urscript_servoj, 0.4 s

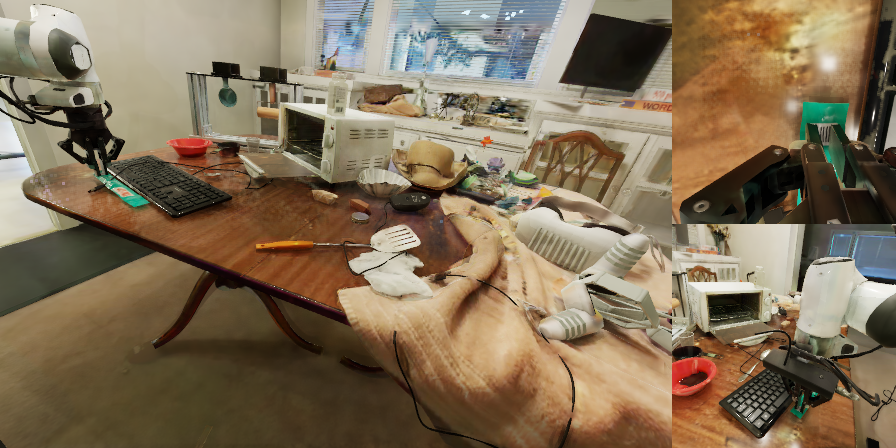R joints 4 30 21 -128 -23 156 144, 479 259 22, 1 5 -100, 98 -18 0, 13. Camera 110 -599 294, 81 37 -45, 46 -88 9
servoj([0.0672, 0.5263, 0.3717, -2.2264, -0.4092, 2.7311, 2.5149])
rq_move(219)

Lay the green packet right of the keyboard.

servoj([0.2102, 0.6443, 0.3623, -2.0152, -0.3827, 2.6423, 2.5894])
rq_move(255)
